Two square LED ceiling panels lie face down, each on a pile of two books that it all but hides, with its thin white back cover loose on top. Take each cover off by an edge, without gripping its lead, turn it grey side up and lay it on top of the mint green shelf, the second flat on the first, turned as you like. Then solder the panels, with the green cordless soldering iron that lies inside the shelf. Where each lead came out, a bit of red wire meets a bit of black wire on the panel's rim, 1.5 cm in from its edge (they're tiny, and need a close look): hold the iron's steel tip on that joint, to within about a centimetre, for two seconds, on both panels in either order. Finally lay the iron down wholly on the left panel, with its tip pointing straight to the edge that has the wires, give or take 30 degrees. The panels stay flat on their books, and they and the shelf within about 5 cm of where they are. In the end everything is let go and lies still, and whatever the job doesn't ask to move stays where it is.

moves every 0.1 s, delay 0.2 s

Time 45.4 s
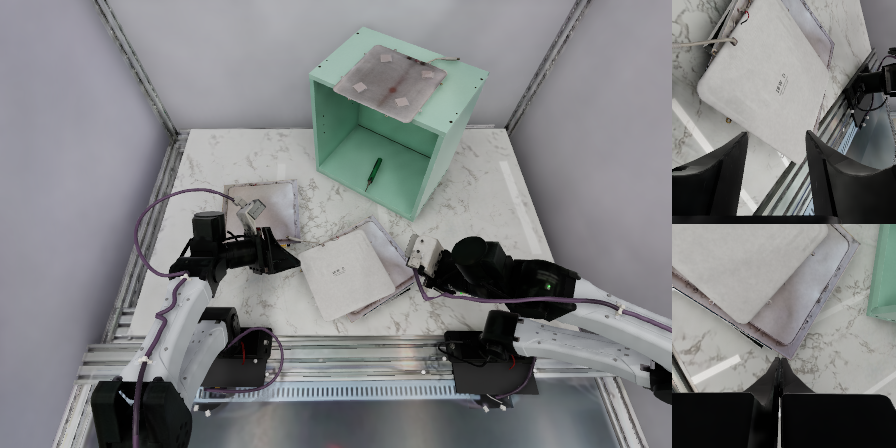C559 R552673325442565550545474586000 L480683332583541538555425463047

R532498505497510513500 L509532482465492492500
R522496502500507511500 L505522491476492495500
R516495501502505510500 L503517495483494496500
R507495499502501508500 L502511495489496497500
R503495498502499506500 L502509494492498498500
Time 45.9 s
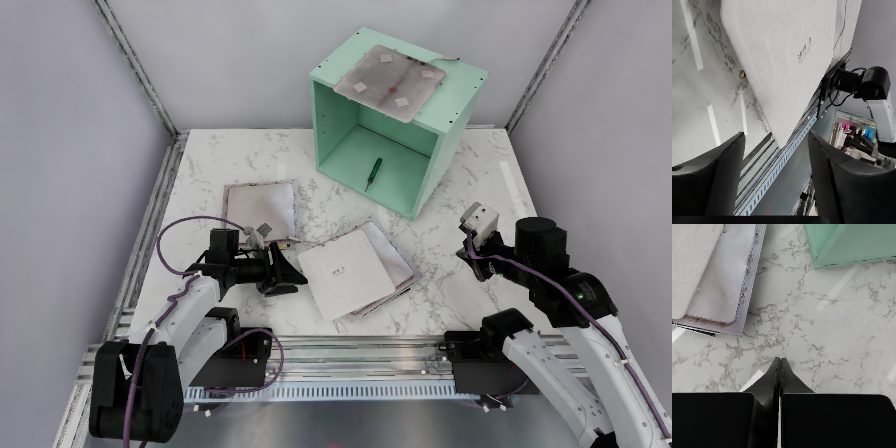C559 R572669334453558567574484566000 L483695325584549525549413505051

R497497497502496504500 L502508492494500498500
R493498496502494503500 L501508491495501499500
R491497496502493502500 L501509491495501499500
R492498497502494502500 L501508490495501499500
R493498497502494501500 L501507491495501499500
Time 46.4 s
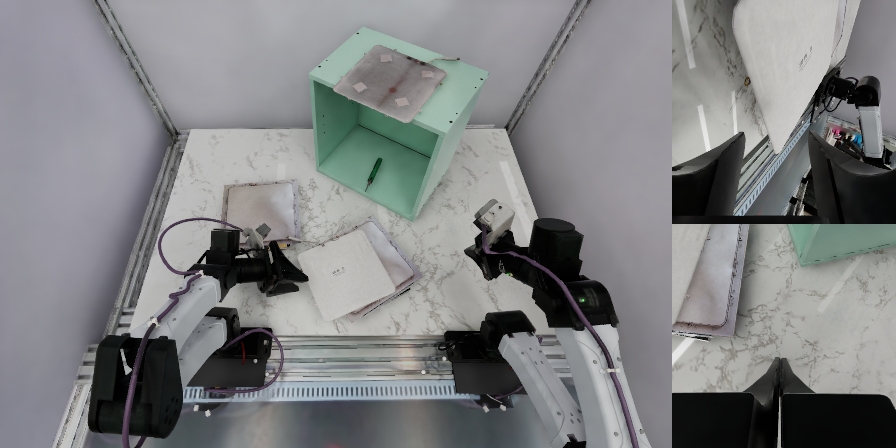C559 R575668334454555570578488561000 L483696326583548527548413510051

R493498498502494501500 L501504494497501499500
R495499498502495501500 L501501497
R496499499501497501500 L501500498
hold
hold
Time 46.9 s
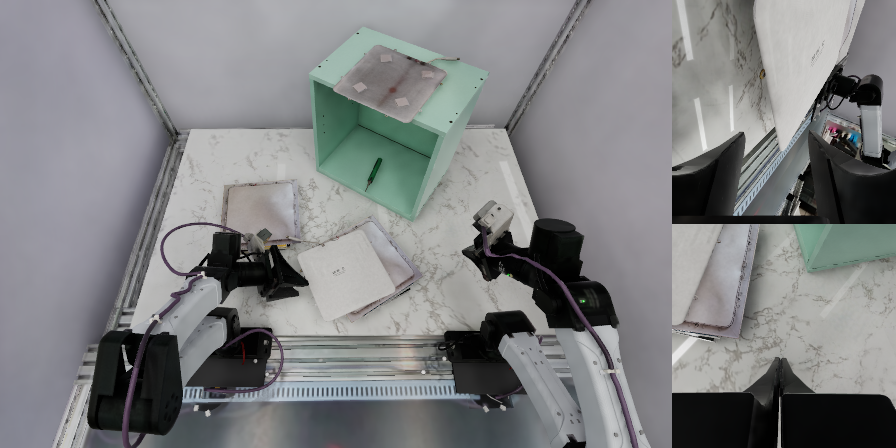C559 R574668333450553568576488564000 L483698324583550524548413513051

L501498499
L501498499
hold
hold
hold
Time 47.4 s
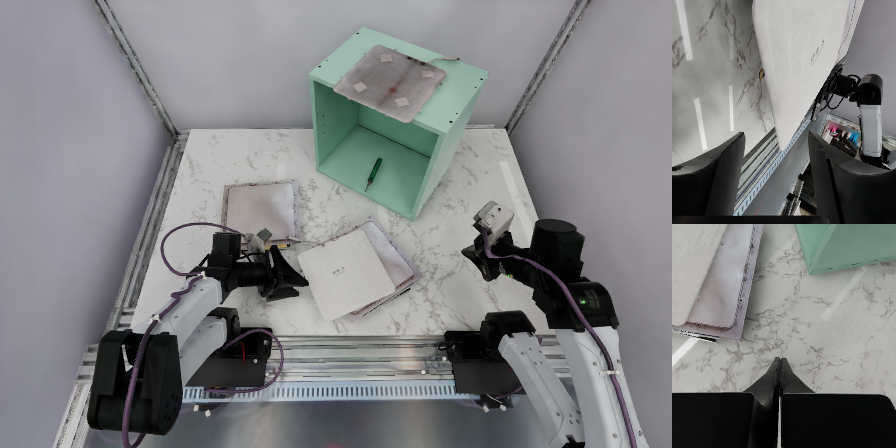C559 R573668333449553568575488565000 L484698324584549524548413513051

R501502501
R501502501
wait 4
R510497504501507502500 L503503503499501502500
R519491508503513503500 L507505505499501503500
R532485514504524506500 L511506509499501505500
R538479517504531508500 L512506515500499506500
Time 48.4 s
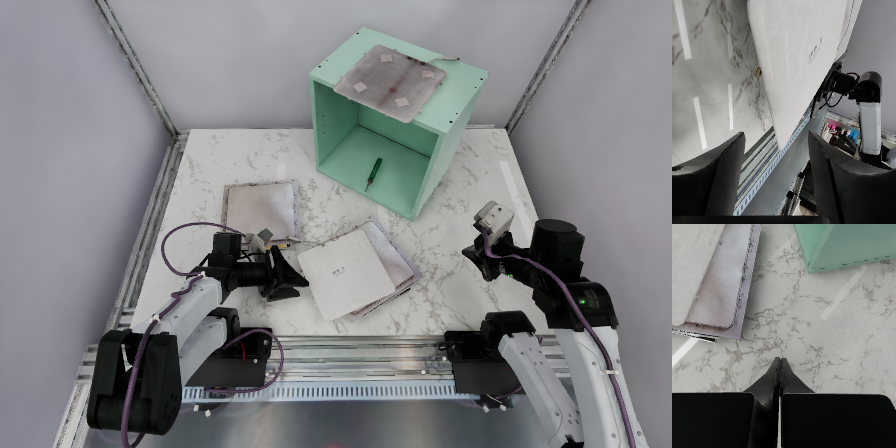C559 R575668334452553570577488562000 L484698323584549522547413513051

R535476519504535510500 L513504519502496505500
R533474522504537510500 L514501523504495504500
R528472522506535510500 L515498525505494503500
R527470522507534509500 L516497526506494502500
R525471519508530507500 L514497526506493502500
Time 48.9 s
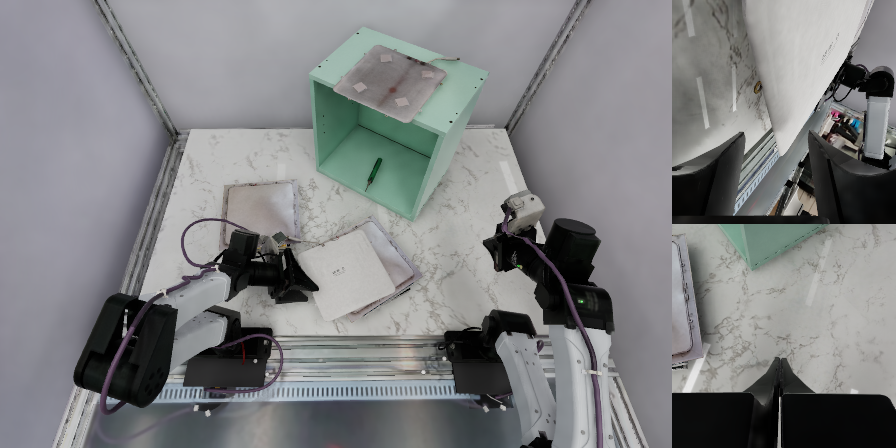C559 R587666339476550583595495530000 L490701321584553514551415515051

R522471515508525506500 L513496526506493501500
R517474511508518504500 L509494524506493501500
R513477508507512502500 L506494523506494501500
R508479506506507501500 L503493521506494501500
R505480505506505501500 L502494519506495501500
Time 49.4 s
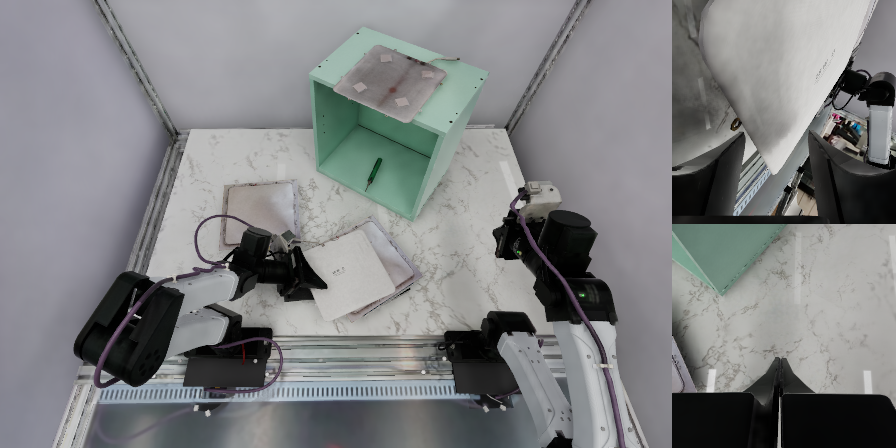C559 R593663343496548588600501504000 L494702323583554514552416516051

R504481505506504501500 L501496517506496501485
R503481504506503500500 L500498517506496501485
R502483504505502500500 L498500514505497501471
R501489503503501500500 L497503512504497501481
R501496501 L495504511504497501469
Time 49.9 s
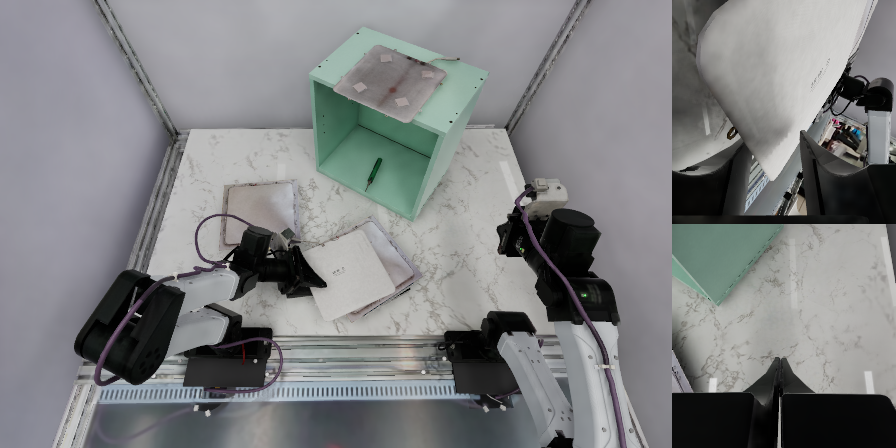C559 R594660344500545589600502499000 L495702325583554517552416516034

L493508509504497502478
R500502499 L492510507503497504480
R499502499 L492512505502496506482
R499502499 L492502505502496503482
R500502499 L493492505503496499483
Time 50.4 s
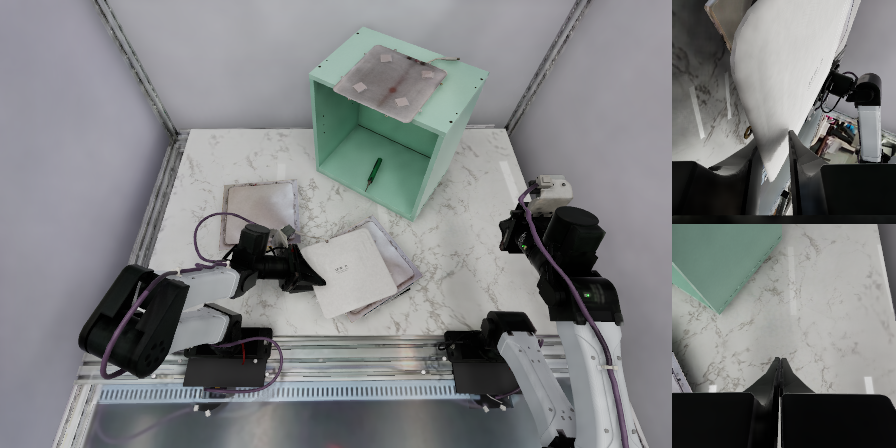C559 R594657344500543590600502499000 L496700326586548517547413513018

L496481505504496495490
L498476504503496493485
R499502499 L500474503500496492489
R499502499 L502472503499496490492
R499502499 L504468505499496488494
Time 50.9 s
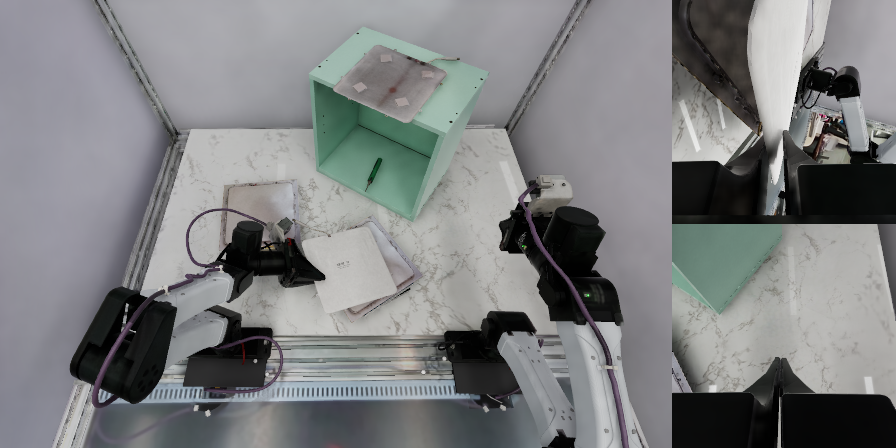C559 R594657344500543590600502499000 L496691327590538520537407506008

L506463506500496486500
L506464506502497487500
L506466504504499487500
L504476501504500491497
L503485500503500494497
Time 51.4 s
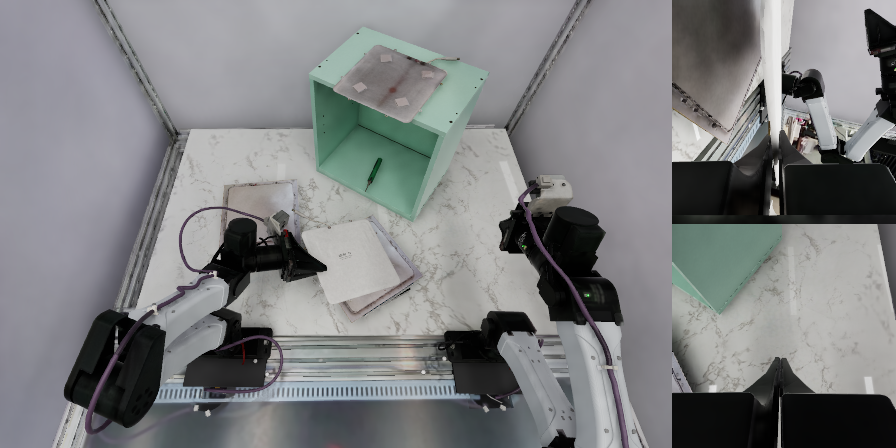C559 R594657344500543590600502499000 L498680329593526524525403508004

L501491499503501496497
L501493499503501497497
L500494500503500497497
L501495499503501498497
L500496499503500498497
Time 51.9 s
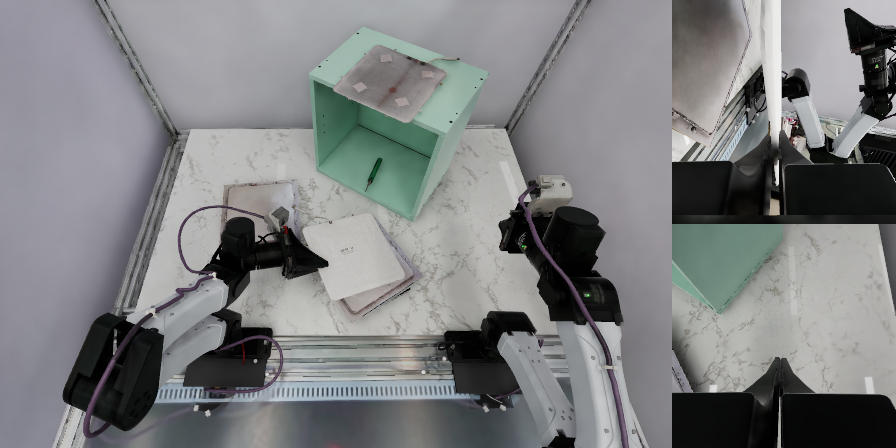C559 R594657344500543590600502499000 L499676330595521525520402508004

L500496500
L500498500
hold
hold
hold
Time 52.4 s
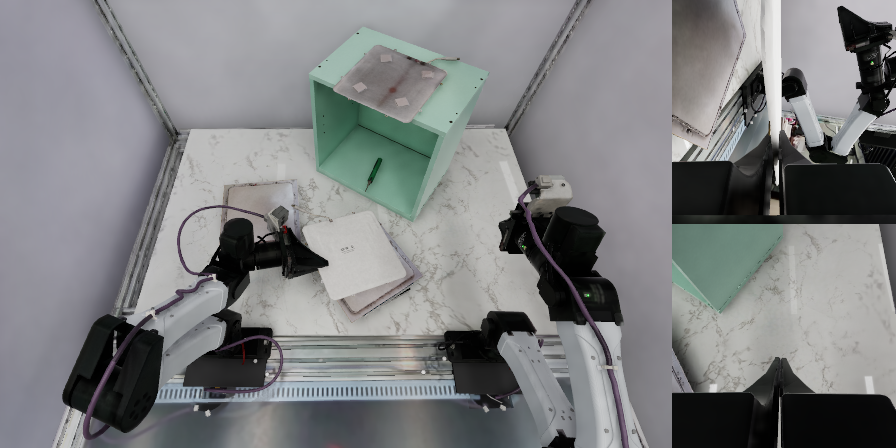C559 R594658344500543590600502499000 L499675329595518525518402505004

hold
L500496501505499503497
L500492502511498505497
L500483505521496510497
L500476511528493515497
L499468519534491521497
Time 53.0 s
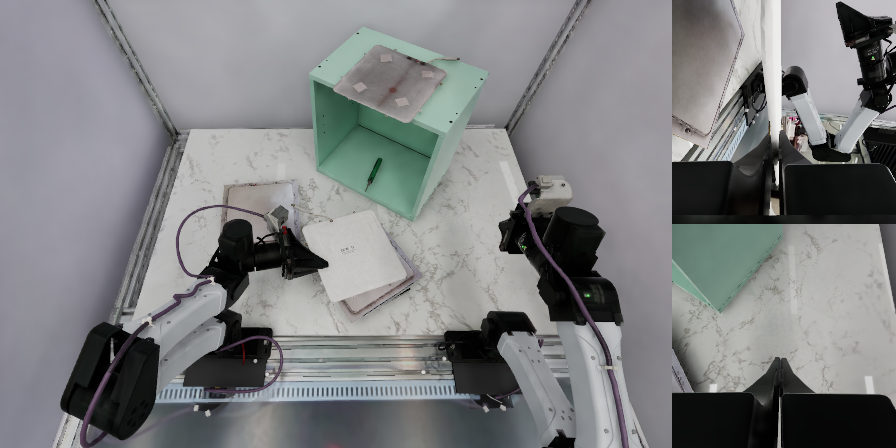C559 R594658344500543590600502499000 L499674328595518525518402500004

L496468524536488525497
L492473528536487530497
L488478531536486533497
L484479533535485536497
L481477534536485537497
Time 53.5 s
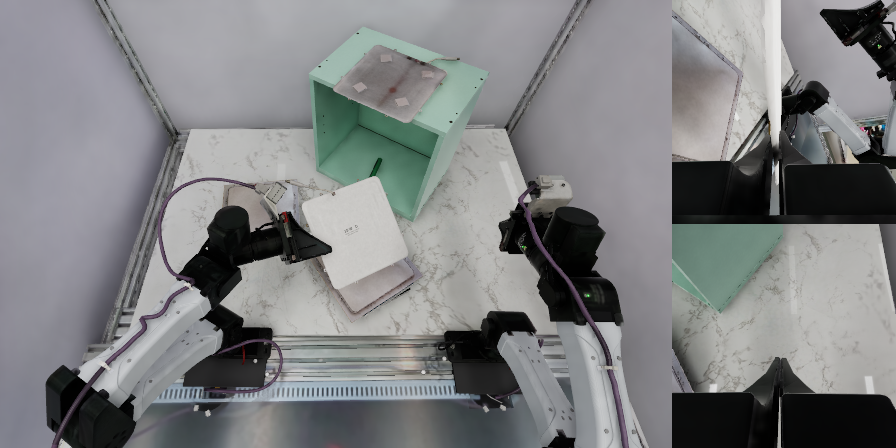C559 R594658344500543590600502499000 L501657331590519538535416459004

L477474534537484538497
L473471535538484538497
L468465534538483538497
L465459534538483538497
L462451533538482538497
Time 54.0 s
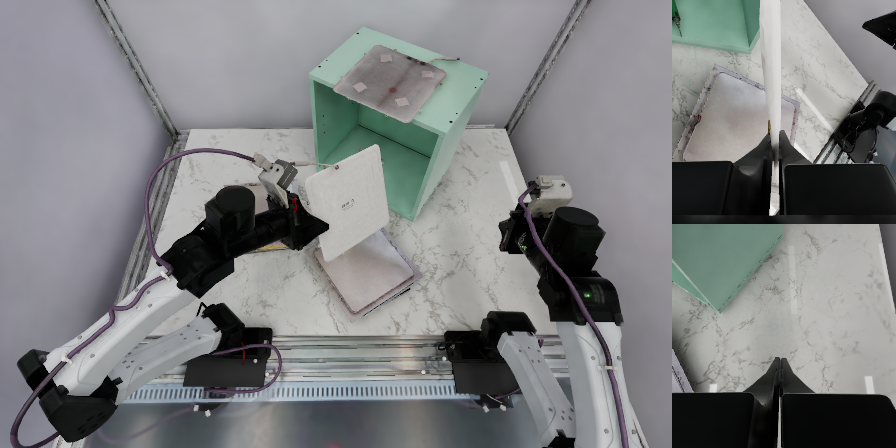C559 R594658344500543590600502499000 L499644338578527557563458435004

L460446532539482538497
L460441531538481539497
L460438530537480539497
L465433531536480540497
L470431532535480541497
